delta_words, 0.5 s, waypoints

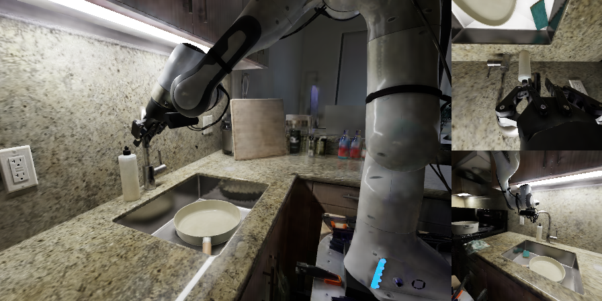R -279 139 713, -56 78 26, -43 -1 -90, 42. Camera 384, 0 23 97, 100 1 0

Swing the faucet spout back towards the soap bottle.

R right 1 down 6 near 2 tipright 2 open 1
